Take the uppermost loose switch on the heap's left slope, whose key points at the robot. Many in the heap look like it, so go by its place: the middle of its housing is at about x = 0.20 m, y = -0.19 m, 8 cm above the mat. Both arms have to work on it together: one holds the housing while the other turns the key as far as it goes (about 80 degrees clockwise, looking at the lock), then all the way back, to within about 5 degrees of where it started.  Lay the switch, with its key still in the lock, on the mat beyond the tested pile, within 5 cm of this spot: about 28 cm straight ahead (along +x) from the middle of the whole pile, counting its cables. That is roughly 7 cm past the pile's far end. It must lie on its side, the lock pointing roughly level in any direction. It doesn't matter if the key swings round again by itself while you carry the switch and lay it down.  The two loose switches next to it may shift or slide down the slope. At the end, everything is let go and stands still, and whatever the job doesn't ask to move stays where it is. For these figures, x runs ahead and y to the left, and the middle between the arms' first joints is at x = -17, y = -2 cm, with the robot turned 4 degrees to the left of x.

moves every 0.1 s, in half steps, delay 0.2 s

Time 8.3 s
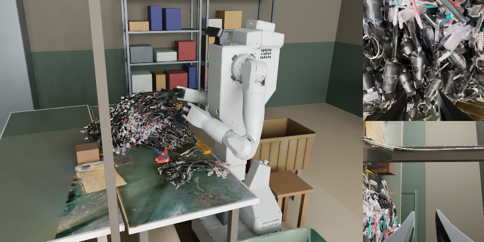C519 R457640752434502425497400500023e588672835 L489682742465571561525445579035e584674638

R501496498 L499504508e476482479
R500496500 L503502510e478484479
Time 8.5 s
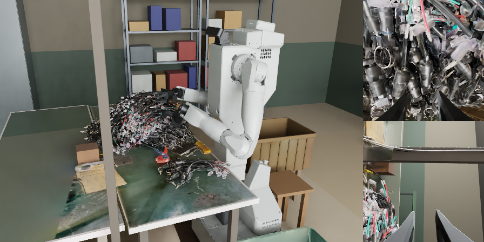C519 R457640752435502424499400498023e588672836 L486682740463572559525447581035e581672635

R500496500 L496496501
R500496500 L486494486
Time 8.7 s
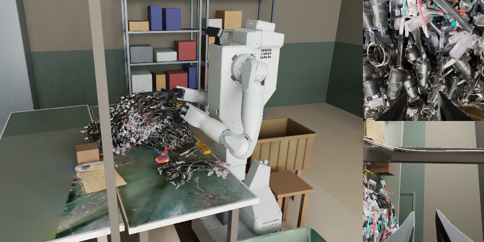C519 R457640752435502424499400498023e588672836 L488683743466571561525445579035e580671635

L495500496
hold
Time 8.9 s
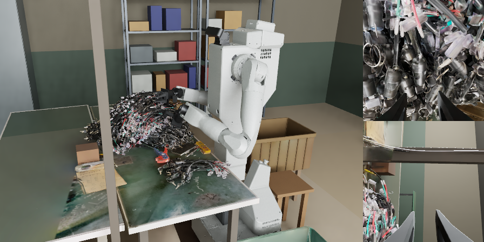C519 R457640752435502424499400498023e588672836 L487682742465571561526445579035e579670634

hold
hold
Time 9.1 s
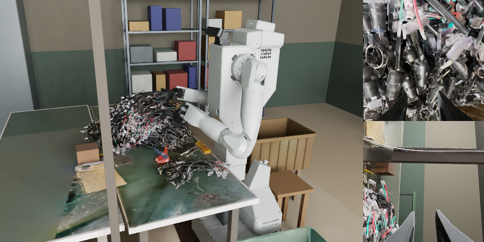C519 R457640752435502424499400498023e588672836 L487682742465571561526445579035e579670633

hold
hold
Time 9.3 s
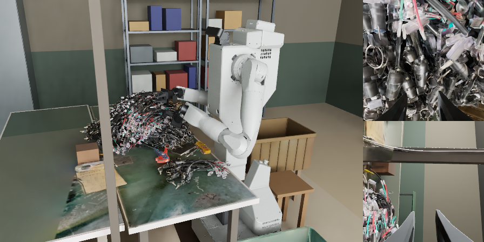C519 R457640752435502424499400498023e588672836 L487682742464571561526445580035e579670633

hold
L490520516501502498500
